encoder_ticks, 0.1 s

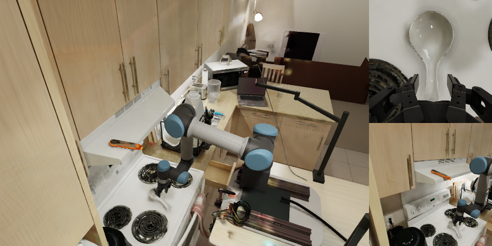R joints -181 -10 99 -185 -93 27, 556 110 105, 11 -6 -99, -47 -88 0, 47. Camera 6 1056 1392, 32 -77 -55, -93 -38 0
-10,1937,3170,-63,985,2356,47

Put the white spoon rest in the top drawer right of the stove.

-10,1973,3137,-67,983,2357,47
